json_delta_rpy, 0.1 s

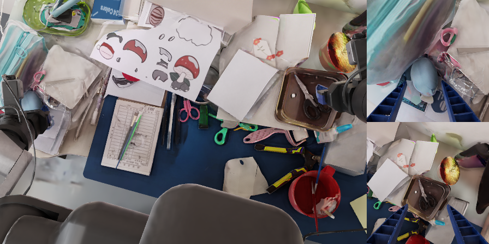R 437 -231 229, 38 17 -91, 42 -91 0, 73. L 238 449 28, 46 21 -87, 40 -91 -1, 62. Camera 118 18 1152, 17 5 -98, 26 -96 0

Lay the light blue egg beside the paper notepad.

{"left": {"position": {"x": 0.6, "y": 0.7, "z": -0.9}}}
